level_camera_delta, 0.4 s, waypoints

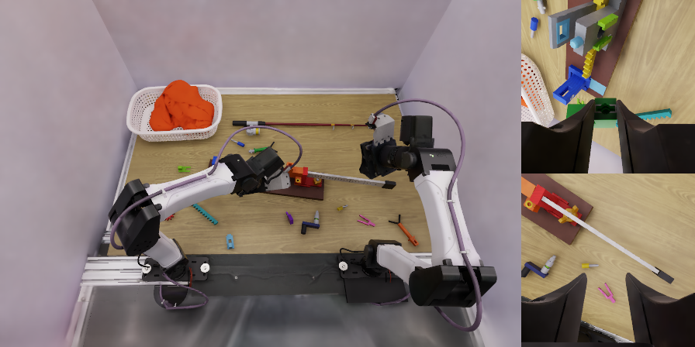R 321 722 435, -27 77 58, 90 -1 43, 43. L -50 809 424, 7 88 46, 15 45 -88, 24. Camera 938, 0 87 49, 100 -1 0

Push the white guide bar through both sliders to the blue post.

R500500500500500500501 L509486539525468465476
